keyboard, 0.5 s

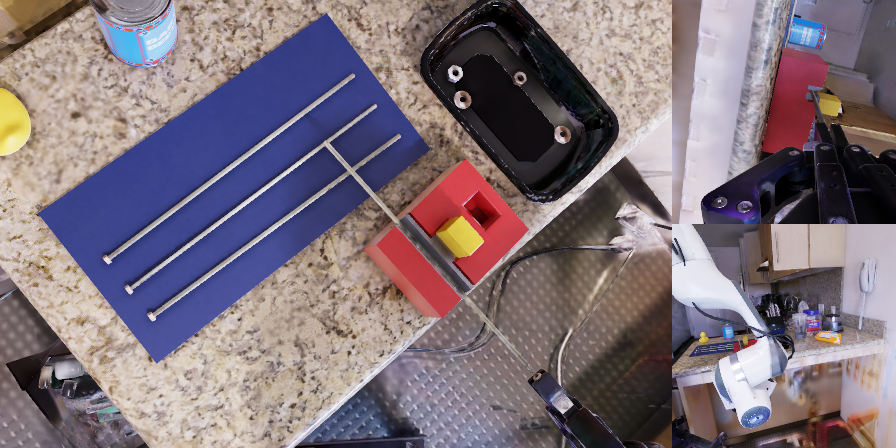R 347 661 -91, -67 1 74, -16 -98 -13, 6. Camera 708, 19 98 11, 98 -19 0

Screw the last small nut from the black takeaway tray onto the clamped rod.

> w1 k6 j6 x6
